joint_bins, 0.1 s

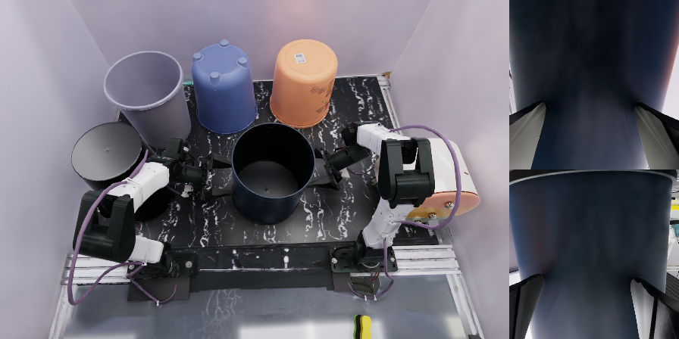R joints 2 106 63 -65 -55 70, 256 -141 119, -19 81 -56, -97 -23 0, 86. L joints -12 82 42 -32 55 -112, 228 96 137, 1 -84 -54, 100 0 1, 87. Camera -160 20 937, 47 0 -88, -2 -100 -1

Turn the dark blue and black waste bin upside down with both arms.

127 123 125 134 125 126 249 128 124 126 135 127 130 251
